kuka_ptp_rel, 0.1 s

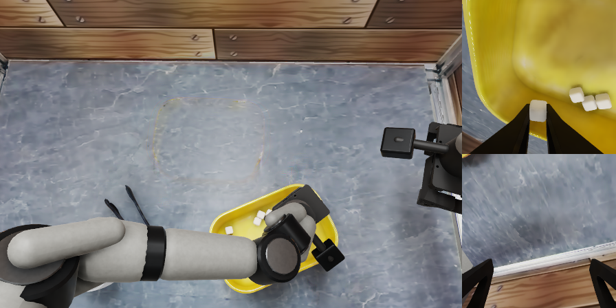R joints -74 66 -78 -97 11 35 -63, 423 -333 207, -1 0 -100, 96 -27 -1, 89. L joints -59 5 -94 -92 -30 41 -54, 387 -125 75, 31 -8 -95, -59 76 -26, 15. Camera 254 -24 777, 33 4 -94, 4 -100 -3

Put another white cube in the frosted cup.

L: PTP_REL {A1 -1.76, A2 1.04, A3 0.58, A4 -2.32, A5 0.80, A6 0.61, A7 -1.06}
L: GRIP(9.5)
